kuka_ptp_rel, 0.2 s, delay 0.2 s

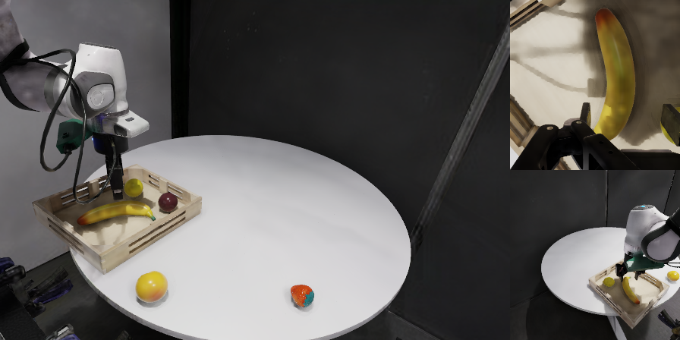R joints 12 17 6 -139 -4 156 52, 469 157 85, 1 0 -100, 49 87 0, 68. Camera 107 -479 532, 75 48 -46, 58 -80 12

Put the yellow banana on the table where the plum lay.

PTP_REL {A1 0.82, A2 2.77, A3 -0.70, A4 0.44, A5 -0.55, A6 2.29, A7 1.17}
GRIP(68.2)
